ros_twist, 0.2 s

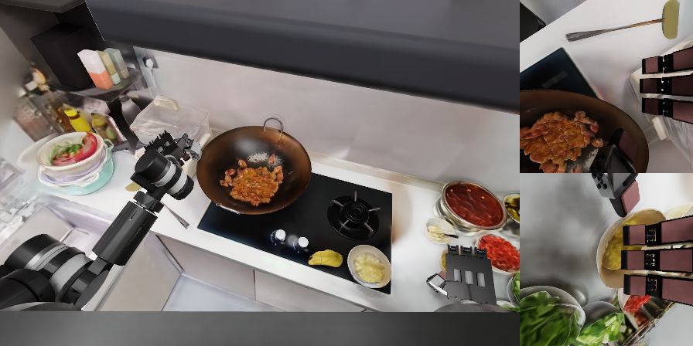R 382 -662 51, 75 24 -62, 39 -91 12, 23, tips -23 92 160, -35 113 143, -40 134 120, -37 154 96. L 733 261 233, 83 -50 -24, -22 -69 69, 62, tips -23 -98 158, -19 -162 173, -27 -182 148, -26 -201 120. Base. Camera 112 -1 937, 62 0 -79, 0 -100 0

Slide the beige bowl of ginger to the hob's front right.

right_twist: {linear: {x: -0.006, y: 0.030, z: 0.000}, angular: {x: 0.01, y: -0.01, z: 0.06}}
right_gripper: {position: 0.023}
right_thumb: {thumb_x: 0.000, thumb_y: 0.000, thumb_z: 0.000}
right_index: {index_x: 0.001, index_y: 0.008, index_z: 0.007}
right_middle: {middle_x: 0.000, middle_y: 0.006, middle_z: 0.005}
right_ring: {ring_x: 0.000, ring_y: 0.008, ring_z: 0.007}
left_twist: {linear: {x: 0.000, y: 0.000, z: 0.000}, angular: {x: 0.00, y: 0.00, z: 0.00}}
left_gripper: {position: 0.061}
left_thumb: {thumb_x: 0.000, thumb_y: 0.000, thumb_z: 0.000}
left_index: {index_x: 0.000, index_y: 0.000, index_z: 0.000}
left_middle: {middle_x: 0.000, middle_y: 0.000, middle_z: 0.000}
left_ring: {ring_x: 0.000, ring_y: 0.000, ring_z: 0.000}
cmd_vel: {linear: {x: 0.000, y: 0.000}, angular: {z: 0.00}}
